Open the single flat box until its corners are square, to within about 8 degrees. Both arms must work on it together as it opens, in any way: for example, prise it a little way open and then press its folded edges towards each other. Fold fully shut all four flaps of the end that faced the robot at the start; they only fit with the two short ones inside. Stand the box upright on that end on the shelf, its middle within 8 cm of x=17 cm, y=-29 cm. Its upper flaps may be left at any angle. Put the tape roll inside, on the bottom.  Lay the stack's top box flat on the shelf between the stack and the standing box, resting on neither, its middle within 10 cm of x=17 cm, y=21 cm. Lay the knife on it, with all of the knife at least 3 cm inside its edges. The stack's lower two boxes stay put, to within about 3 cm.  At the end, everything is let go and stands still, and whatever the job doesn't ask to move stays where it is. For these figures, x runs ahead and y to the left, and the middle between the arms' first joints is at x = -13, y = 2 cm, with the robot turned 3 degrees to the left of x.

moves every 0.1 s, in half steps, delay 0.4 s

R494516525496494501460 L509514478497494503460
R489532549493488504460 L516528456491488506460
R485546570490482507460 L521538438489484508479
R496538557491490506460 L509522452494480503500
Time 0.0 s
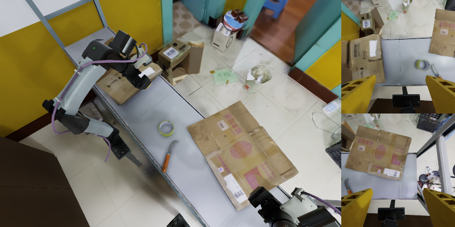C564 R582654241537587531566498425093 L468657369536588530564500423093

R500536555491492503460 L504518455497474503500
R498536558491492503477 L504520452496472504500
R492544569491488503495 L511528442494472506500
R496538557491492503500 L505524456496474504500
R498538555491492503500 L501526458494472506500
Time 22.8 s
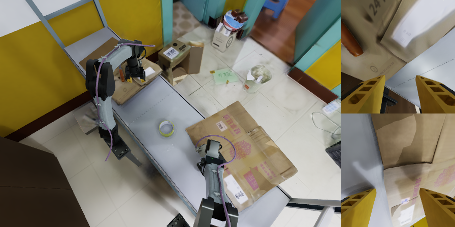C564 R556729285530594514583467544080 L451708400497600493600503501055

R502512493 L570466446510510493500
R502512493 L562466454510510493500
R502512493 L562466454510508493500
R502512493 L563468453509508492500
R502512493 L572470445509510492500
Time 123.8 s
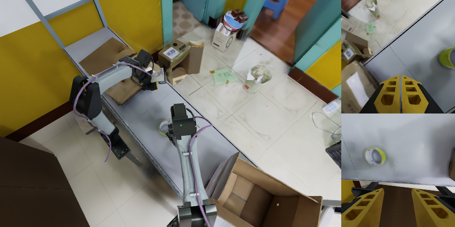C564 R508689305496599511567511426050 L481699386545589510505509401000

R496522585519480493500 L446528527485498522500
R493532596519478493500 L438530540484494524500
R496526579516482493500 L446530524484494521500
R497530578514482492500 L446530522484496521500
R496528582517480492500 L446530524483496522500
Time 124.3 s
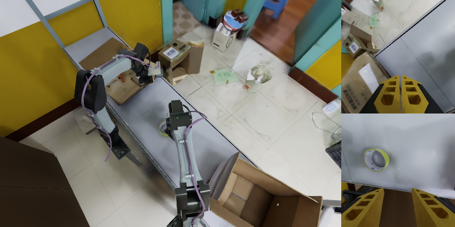C564 R506699315496599509576509435050 L474700399538591515509513401000

R496534588514478492500 L440530539483494522500
R497528566511482492500 L446532524481494521500
R502510542510488493500 L444534520481496521500
R507490521509494494500 L444534520480496522500
R508474523511498495500 L439534534481494524500
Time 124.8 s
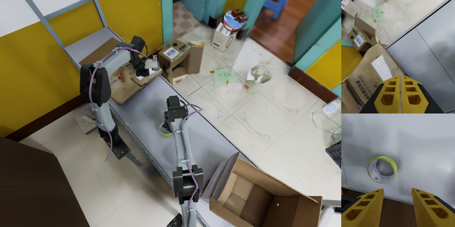C564 R504711327496599510583509446050 L467700414530593520514517402000

R508474526514500495500 L447536517480494519500
R508480523514500495500 L445538515480494519500
R510486521511500495500 L445538517478494521500
R508486520511500495500 L443536530480494522500
R508486520511502495500 L447538517480494519500
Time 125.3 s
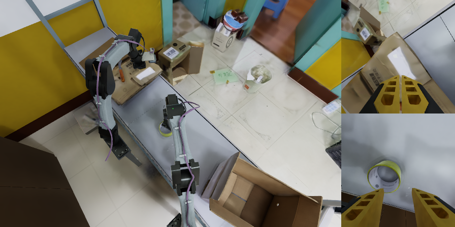C564 R503714330496600509586508450050 L459701428522594525518521404000

R507486519510502496500 L450540503477494517500
R504486516509502497500 L455542494474496517500
R501488510507500499500 L460540496476496515500
R500490508 L462542492476496515500
R500492503 L464542482474498514500
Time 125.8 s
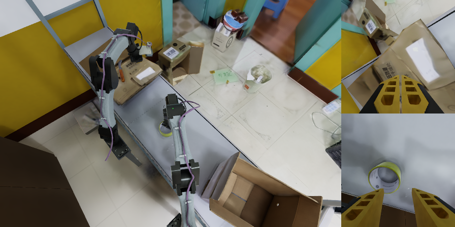C564 R504714330498599510587507451050 L452701439514595528521525405000

R499494499 L466542477476498512500
R499494499 L471540475474498511500
R499494499 L471542475474498511500
R500494497 L472542480476498509500
R500494497 L471544475474498511500
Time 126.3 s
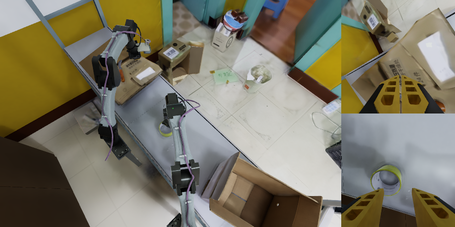C564 R504713332499599513587507451050 L449701445510595529522527406000

R500494497 L475542471476498509500
R500494497 L477542467476500509500
R500494497 L481542463474500508500
R500496497 L481542463474500508500
R500496497 L482542464476500507500
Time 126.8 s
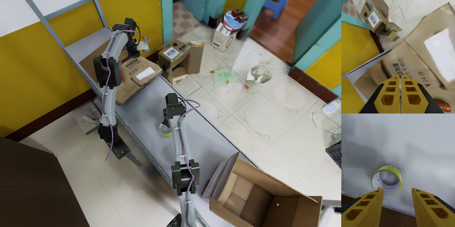C564 R504713332499599513587508451050 L447702448508595530523527407000

R499496499 L482542464476500507500
L484538466477500505500
L488528470482500504500
L493514479487500504500
L497504486494500503500
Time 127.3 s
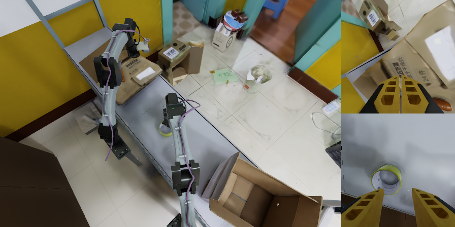C564 R504712332499599513587508451050 L446703448506596527523525406000

L502500493
hold
L504498499
L504498499
hold
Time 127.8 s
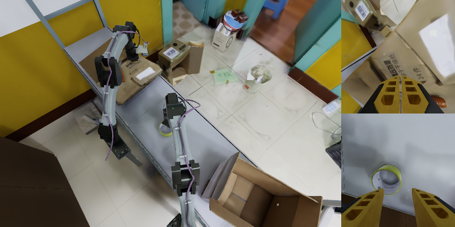C564 R504712332499599513587508451050 L444707444504598519522518404000

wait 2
R496526493496502501500 L494526500494500500500
R493548487492502500500 L486550500492500500500
R492560480489502500500 L486562500490500501500
R492560483489502500500 L487566501489500503500
R494552491492504500500 L488552511493500501500
R499548496493504501500 L491540514
R500550492492504500500 L493526515
R502556487489504500500 L494516517501500499500
R502562484486504500500 L494518514
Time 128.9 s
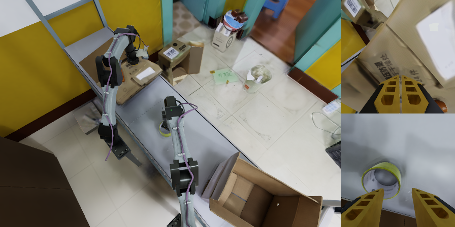C564 R503719330499600509587505452050 L443715441502599511522510403000

R502562487486504500500 L494518514500500500500
R502566487486504500500 L493516515
R503572486484504498500 L493514515500500500500
R502576484483504500500 L494514514
R502574484483506500500 L494514514
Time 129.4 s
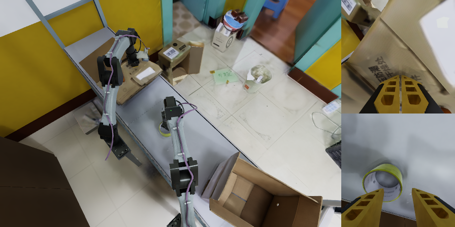C564 R503720330499599510587506452050 L443718442502600509522509403000

R502568484484504498500 L494514508
R502560484486504500500 L494512508
R502554487487504498500 L493512507
R502554487487504498500 L494512508
R503554486486504500500 L494512508
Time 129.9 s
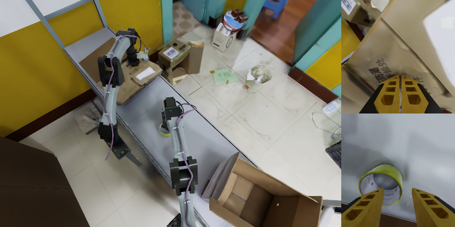C564 R503723330499600509587505452050 L443718443502599510522509403000

R502548487489504500500 L494512508
R502530490492504500500 L493510507
R500510494 L493510507
R500502497 L493510507
L494508506
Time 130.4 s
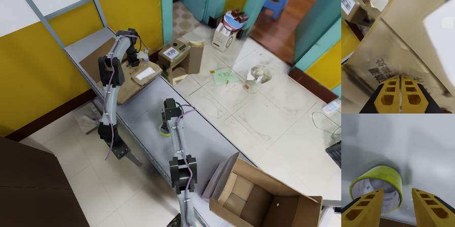C564 R503728330500600505587502451050 L443719443502600509521508403000

L493508504
L496508504
L496508504
L496506504
R501496499 L497506503
